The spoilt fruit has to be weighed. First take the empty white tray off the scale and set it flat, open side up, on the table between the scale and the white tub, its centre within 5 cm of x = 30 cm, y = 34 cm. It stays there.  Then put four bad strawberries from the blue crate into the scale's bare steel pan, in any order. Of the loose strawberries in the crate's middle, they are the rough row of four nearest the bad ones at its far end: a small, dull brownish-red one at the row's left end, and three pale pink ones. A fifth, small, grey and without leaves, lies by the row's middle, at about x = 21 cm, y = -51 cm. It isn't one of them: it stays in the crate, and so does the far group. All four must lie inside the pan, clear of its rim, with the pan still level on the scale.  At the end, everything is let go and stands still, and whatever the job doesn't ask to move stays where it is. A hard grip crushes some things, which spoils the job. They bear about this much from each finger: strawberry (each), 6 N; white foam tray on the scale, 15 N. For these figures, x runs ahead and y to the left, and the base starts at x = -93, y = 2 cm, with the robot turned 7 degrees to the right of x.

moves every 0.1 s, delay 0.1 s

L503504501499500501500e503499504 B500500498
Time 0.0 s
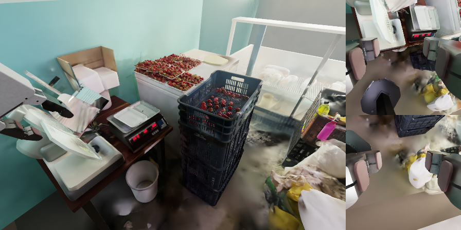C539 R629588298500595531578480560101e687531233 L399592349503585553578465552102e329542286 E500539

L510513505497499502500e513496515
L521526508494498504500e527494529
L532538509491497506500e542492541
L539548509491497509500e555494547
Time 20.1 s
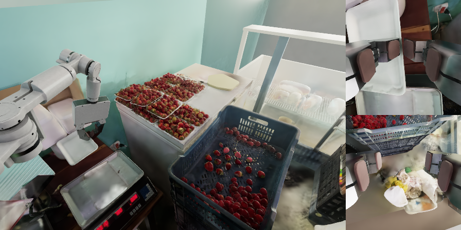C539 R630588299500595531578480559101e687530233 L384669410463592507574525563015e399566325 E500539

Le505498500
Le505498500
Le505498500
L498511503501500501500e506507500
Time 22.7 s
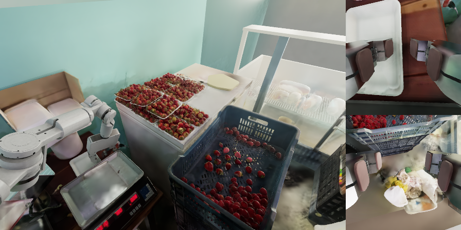C539 R630588299500595531578480559101e687530233 L384714410457589517574523563050e398588321 E500539

L500488500500500500521
L500487501500500500537
L500486501500500500530
L500486501501500500511
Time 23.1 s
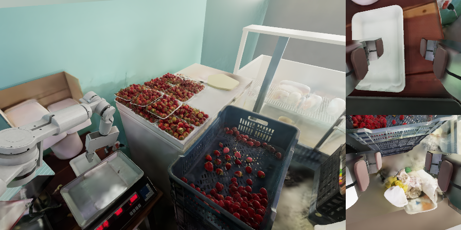C539 R630588299500595531578480559101e687530233 L384709409457589517574524563102e395585322 E500539

L500487501
L499492501
L500497501
hold
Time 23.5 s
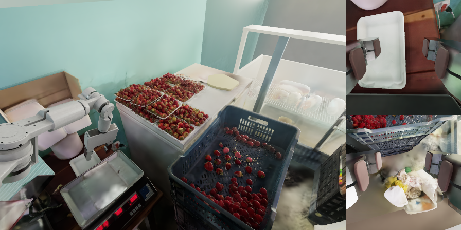C539 R630588299500595531578480559101e687530233 L384705410457589517574523564102e393582322 E500539

hold
hold
hold
hold
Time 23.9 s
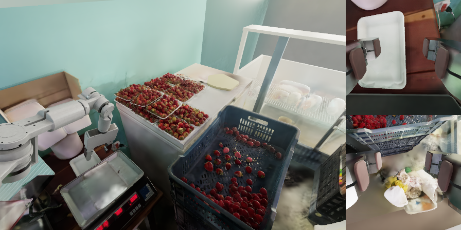C539 R630588299500595531578480559101e687530233 L384705410457589517574523564100e393582322 E500539

hold
hold
L503498499499501500500e500499500
L513490498499502497500e495493501
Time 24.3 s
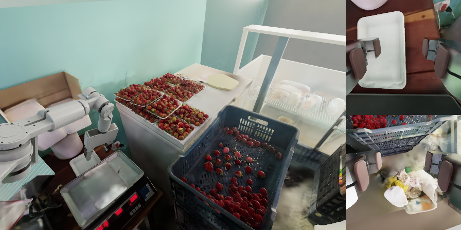C539 R630588299500595531578480559101e687530233 L384705409457589517574523563102e391580323 E500539

L526479497498504494500e486484502
L537465495498506492500e482475502
L544451493498508491500e477469501
L549438491499511491500e473465499
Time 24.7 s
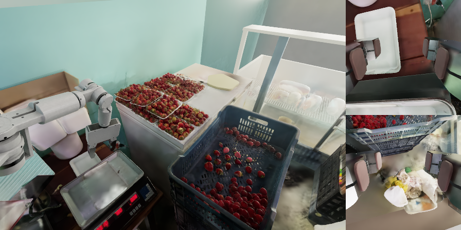C539 R630588299500595531578480559101e687530233 L399691406468593517581517556100e385572323 E500539

L551426488501513491500e470462496
L548418484502515491500e467461492
L542413480504516492500e467462489
L534413477505516494500e469464487
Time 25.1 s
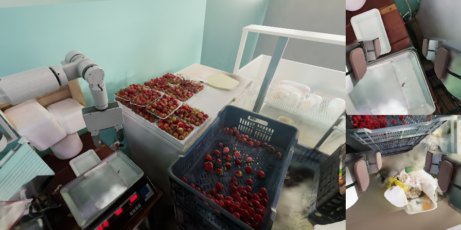C539 R630588299500595531578480559101e687530233 L419659399485596524593506537102e373557320 E500539

L525419475506516497500e472468486
L517428475507515498500e475473486
L511441477507512499500e478478486
L505456482506509500500e485484489
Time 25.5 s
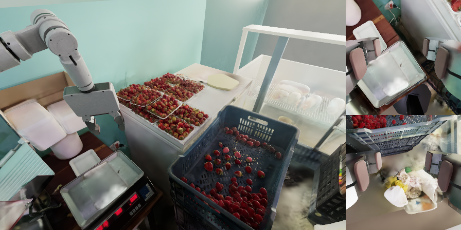C539 R630588299500595531578480559101e687530233 L427629388494594535598500517100e363546316 E500539

L502474489503505500500e491491494
L500491496e497497498
hold
hold
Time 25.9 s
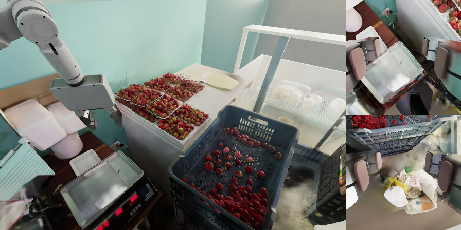C539 R630588299500595531578480559101e687530233 L428622385496593537599499513102e360543313 E500539

hold
hold
hold
hold
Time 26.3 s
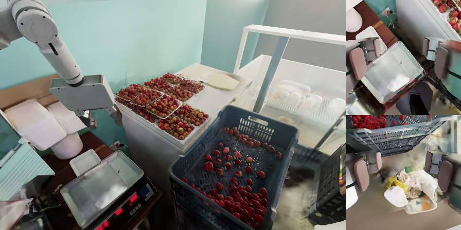C539 R630588299500595531578480559101e687530233 L428622385496593537599499513100e360543313 E500539

hold
hold
hold
B502500506
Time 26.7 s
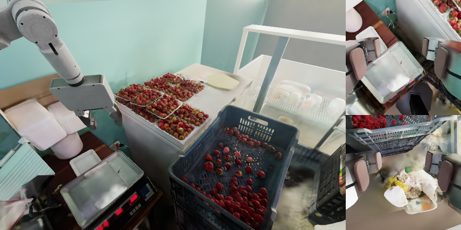C539 R630588299500595531578480559101e687530233 L428622385496593537599499513102e360543313 E500539

B503500511
B504500517
B505500519
B505500521
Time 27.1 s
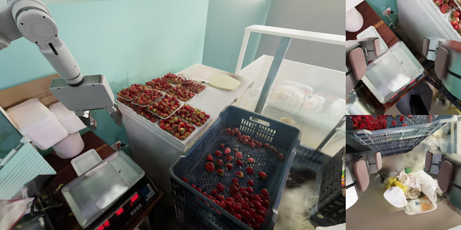C539 R629588300500595531578480560101e687530235 L426622385495593537599499514100e359543312 E500539

B505500522
B505500523
B505499523
B505499523
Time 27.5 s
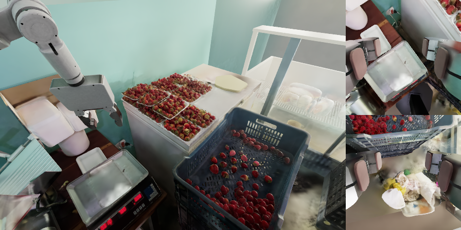C539 R629587300500595531578480560101e687529234 L426621384495593537599499514102e359541312 E500539

B505499523
B505499523
B505499523
B505499523
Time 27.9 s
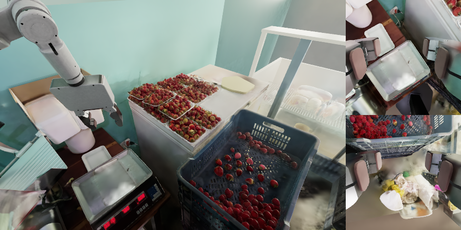C539 R629587300500595531578480560101e687529234 L426621384495593537599499514100e359541312 E500539

B505499523
B505499523
B505500523
B505500523
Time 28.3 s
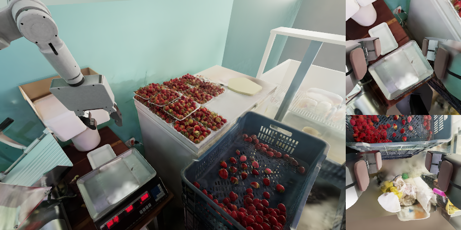C539 R632589303499595531577480561101e690531238 L428623385495593537599499515102e361544312 E500539

B505500523
B504500518
B503500512
B502500508
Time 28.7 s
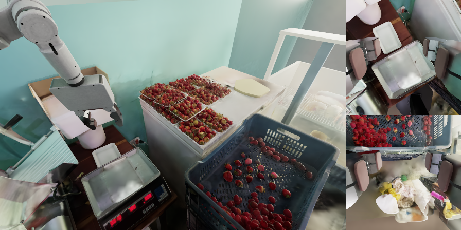C539 R632589302499595531577480561101e690531236 L428623385495593537599499515100e362544312 E500539

hold
hold
hold
hold
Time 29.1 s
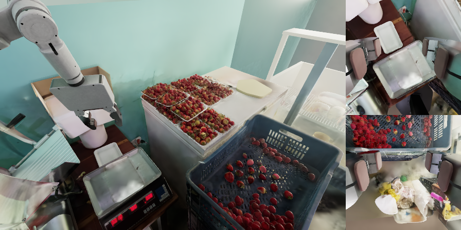C539 R632589301500595531577480560101e690531236 L429623385495593537599499514102e362544313 E500539

hold
hold
hold
hold
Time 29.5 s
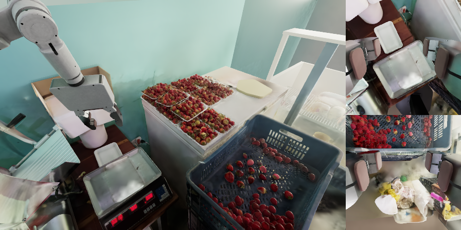C539 R632589301500595531577480560101e690531236 L429623385495593537599499514101e362544313 E500539

hold
hold
hold
hold
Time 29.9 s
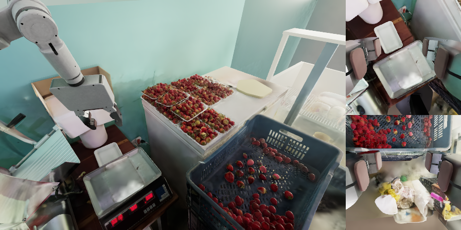C539 R632589301500595531577480560101e690531236 L429623385495593537599499514102e362544313 E500539

R495501506499500501500e499498503
R483505522497498504500e496491512
R471513544495497507500e492485524
R465524564493498508500e488481537
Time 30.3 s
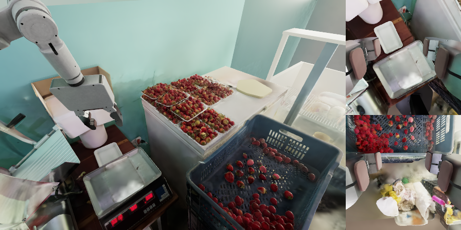C539 R625590311493596528577487563101e688528243 L429623385495593537599499514101e362544313 E500539

R465538578493499508500e484482549
R471554584494499506500e482488556
R481567581495500504500e481496557
R490571570496500502500e482503553
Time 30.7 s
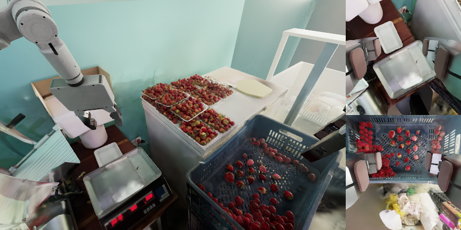C539 R612610347483596522577499564101e682524261 L429623385495593537599499514100e362544312 E500539

R496562553e485507543
R499542530e490506527
R500518510e495503512
R500504501
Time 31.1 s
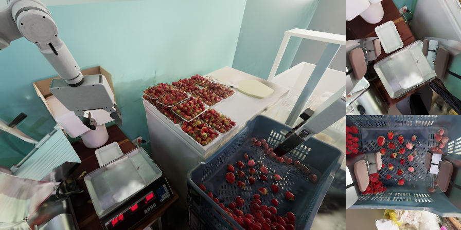C539 R612628361483597519577501564101e678525273 L429623385495593537599499514102e362544313 E500539

hold
hold
hold
hold
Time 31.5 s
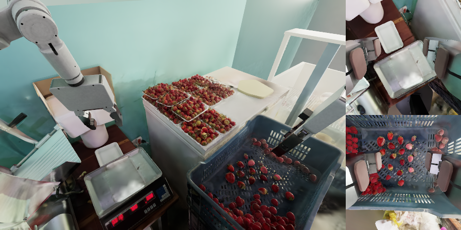C539 R612628361483597520577501564101e678525274 L429623385495593537599499514100e362544313 E500539

hold
hold
hold
hold
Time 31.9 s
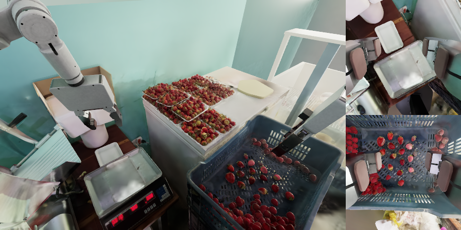C539 R612628361483597520577501564101e678525274 L429623385495593537599499514102e362544313 E500539

hold
hold
hold
hold
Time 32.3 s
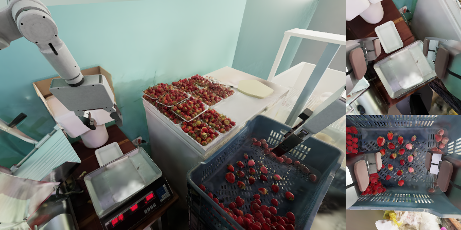C539 R612628361483597520577501564101e678525274 L429623385495593537599499514100e362544313 E500539

hold
hold
hold
hold
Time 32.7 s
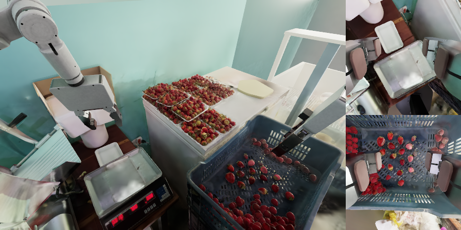C539 R612628361483597520577501564101e678525274 L429623385495593537599499514102e362544313 E500539

hold
hold
hold
hold
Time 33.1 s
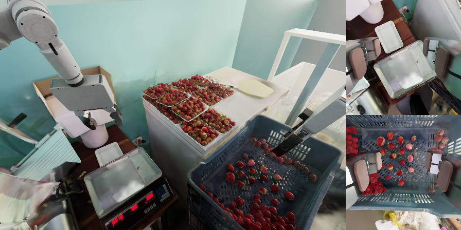C539 R612628361483597520577501564101e678525274 L429623385495593537599499514101e362544313 E500539

hold
hold
hold
hold
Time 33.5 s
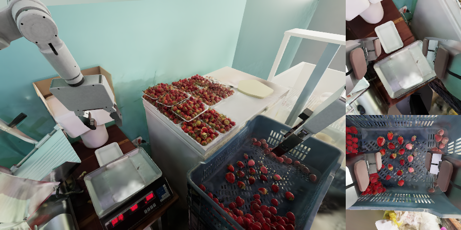C539 R612628361483597520577501564101e678525274 L429623385495593537599499514101e362544313 E500539

hold
hold
hold
hold
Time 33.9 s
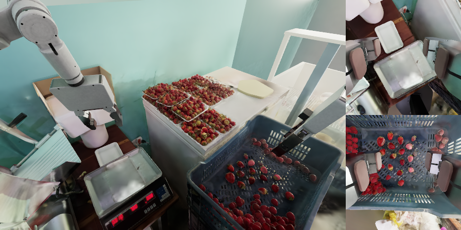C539 R612628361483597520577501564101e678525274 L429623385495593537599499514102e362544313 E500539

hold
hold
hold
hold
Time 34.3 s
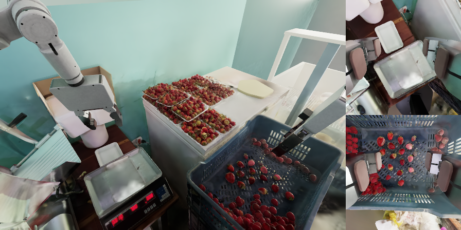C539 R612628361483597520577501564101e678525274 L429623385495593537599499514100e362544313 E500539

hold
hold
hold
hold
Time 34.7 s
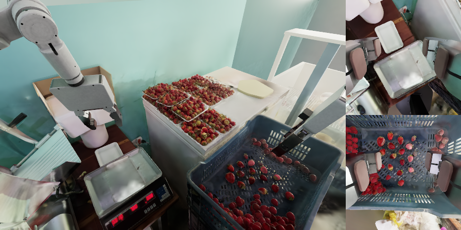C539 R612628361483597520577501564101e678525274 L429623385495593537599499514102e362544313 E500539

hold
hold
hold
hold
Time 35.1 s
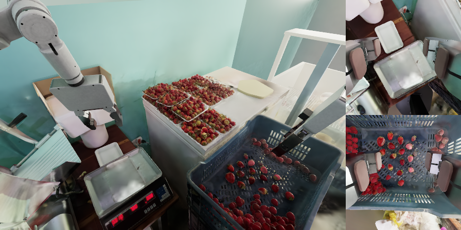C539 R612628361483597520577501564101e678525274 L429623385495593537599499514100e362544313 E500539

hold
hold
hold
hold
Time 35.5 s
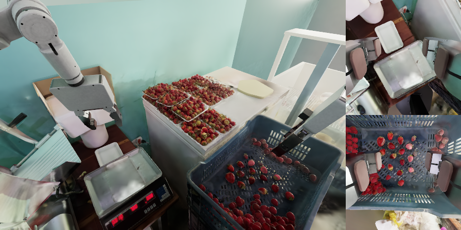C539 R612628361483597520577501564101e678525274 L429623385495593537599499514102e362544313 E500539

hold
hold
hold
hold
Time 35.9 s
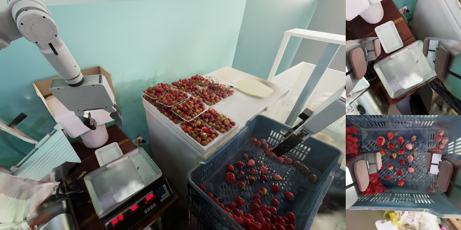C539 R612628361483597520577501564101e678525274 L429623385495593537599499514100e362544313 E500539

hold
hold
hold
hold
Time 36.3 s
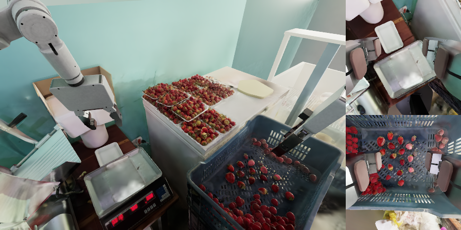C539 R612628361483597520577501564101e678525274 L429623385495593537599499514102e362544313 E500539

hold
hold
hold
hold
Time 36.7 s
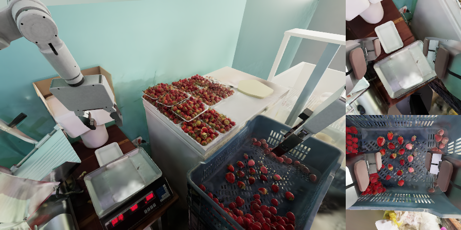C539 R612628361483597520577501564101e678525274 L429623385495593537599499514101e362544313 E500539

hold
hold
hold
hold
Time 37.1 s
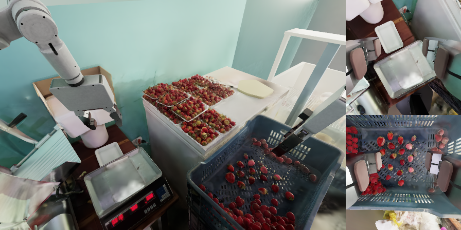C539 R612628361483597520577501564101e678525274 L429623385495593537599499514101e362544313 E500539

hold
hold
hold
hold
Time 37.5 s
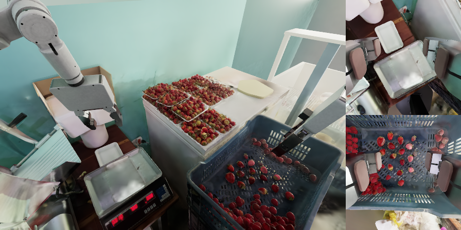C539 R612628361483597520577501564101e678525274 L429623385495593537599499514102e362544313 E500539

hold
hold
hold
hold
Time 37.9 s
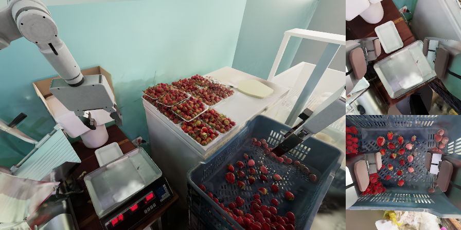C539 R612628361483597520577501564101e678525274 L429623385495593537599499514100e362544313 E500539

hold
hold
hold
hold
